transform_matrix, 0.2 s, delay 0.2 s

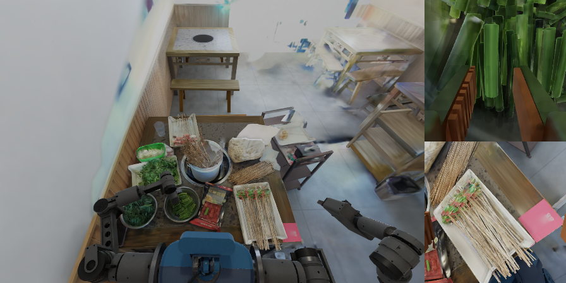R 219 -484 426, 56 3 -83, -51 -77 -37, 68. L 381 232 58, -1 0 -100, -87 -49 1, 19. Camera -49 -9 1147, 64 1 -77, 4 -100 2
right matrix: 0.650 -0.511 0.562 0.219 -0.633 -0.773 0.029 -0.484 0.419 -0.375 -0.827 0.426; gripper: 0.068
left matrix: 0.492 -0.870 -0.007 0.381 -0.870 -0.492 0.001 0.232 -0.004 0.005 -1.000 0.058; gripper: 0.019

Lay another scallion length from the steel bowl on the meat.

right matrix: 0.651 -0.511 0.562 0.219 -0.633 -0.773 0.030 -0.484 0.419 -0.376 -0.826 0.426
left matrix: 0.495 -0.869 0.001 0.382 -0.869 -0.495 0.001 0.232 -0.001 -0.002 -1.000 0.047
